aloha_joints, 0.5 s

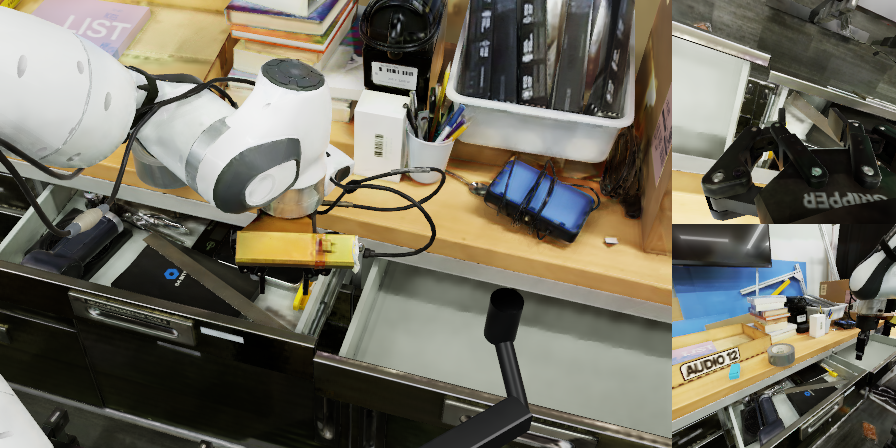R joints -30 -12 8 -146 7 133 -47, 399 -154 353, -2 7 -100, -34 94 7, 50. Camera -283 -451 1204, 67 22 -70, 31 -95 0
[-0.524, -0.215, 0.131, -2.551, 0.119, 2.323, -0.825, 0.59]

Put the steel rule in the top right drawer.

[-0.424, -0.039, 0.302, -2.389, -0.286, 2.184, -0.955, 0.53]
